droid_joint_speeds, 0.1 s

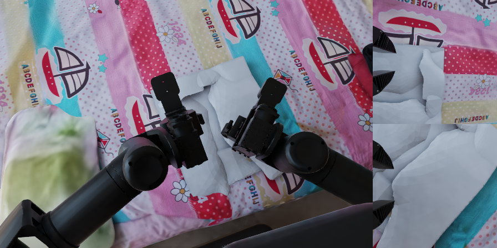R joints -1 -28 34 -115 -103 2 -87, 329 -153 88, 18 -4 -98, -73 -67 -11, 49. L joints -40 25 -71 -104 102 18 79, 419 -16 140, 47 -8 -88, 1 -100 9, 27. Camera 160 54 929, 29 -10 -95, -34 -94 0

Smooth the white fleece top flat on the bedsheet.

[0.25, 0.09, -0.06, -0.17, 0.01, -0.64, -0.19, 0.47, 0.00, 0.00, 0.00, 0.00, 0.00, 0.00, 0.00, 0.70]
